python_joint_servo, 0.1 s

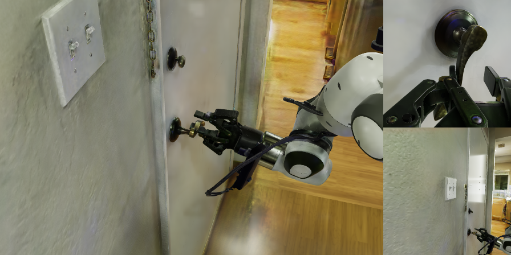R joints -34 76 -10 -75 142 89 -63, 712 -392 89, 95 15 27, -26 -4 96, 42. Camera 340 442 770, 33 -72 -61, -91 -42 0
arm.servo_j([-0.601, 1.332, -0.173, -1.309, 2.472, 1.556, -1.104])
arm.gripper.move(0.042)

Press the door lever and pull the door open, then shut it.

arm.servo_j([-0.598, 1.353, -0.172, -1.274, 2.479, 1.583, -1.097])
arm.gripper.move(0.002)
